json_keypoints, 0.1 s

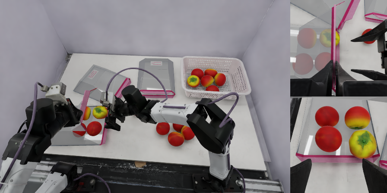R 253 164 129, 4 92 -39, 100 -2 6, 86. L 221 252 234, 86 -14 -50, -1 -97 25, 4. Camera -129 -27 838, 57 3 -82, 1 -100 -3
{"right": {"points": [247.7, 53.7, 175.2, 199.7, 165.3, 125.5, 305.7, 163.1, 131.7]}, "left": {"points": [118.7, 268.9, 293.4, 221.2, 240.7, 236.5, 221.5, 263.5, 230.5]}}

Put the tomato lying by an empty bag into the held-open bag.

{"right": {"points": [271.8, 19.9, 172.9, 216.9, 122.6, 110.4, 327.9, 121.3, 109.2]}, "left": {"points": [118.7, 268.9, 293.4, 221.2, 242.4, 236.1, 221.4, 261.8, 231.0]}}
